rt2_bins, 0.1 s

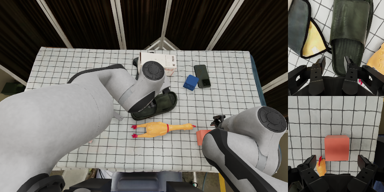R 317 -328 134, 0 0 -100, -100 -4 0, 85. L 487 -18 102, 9 5 -99, -88 -47 -10, 40. Camera 216 -13 835, 36 0 -93, 4 -100 1

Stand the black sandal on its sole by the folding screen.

0 128 128 128 128 128 128 1 128 128 129 128 128 128 135
